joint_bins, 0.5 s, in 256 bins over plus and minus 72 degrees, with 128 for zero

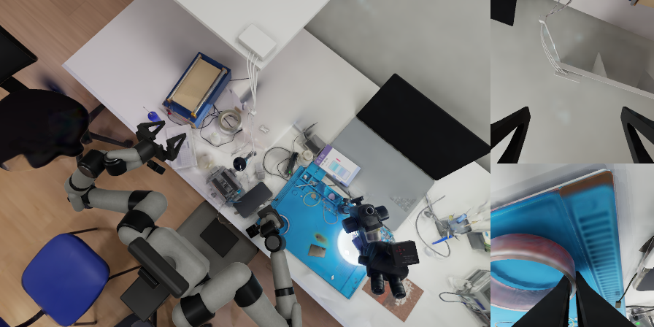R joints -4 69 -34 -144 -72 -20 -75, 338 -146 29, 30 -7 -95, 25 97 1, 5. L joints 37 65 126 -141 15 -49 -74, 280 262 479, 93 1 -37, -14 94 -32, 89. Camera 200 -108 1433, 16 14 -98, 67 -74 0

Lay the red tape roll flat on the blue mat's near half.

128 128 128 128 129 128 128 72 128 128 128 128 128 128 128 253
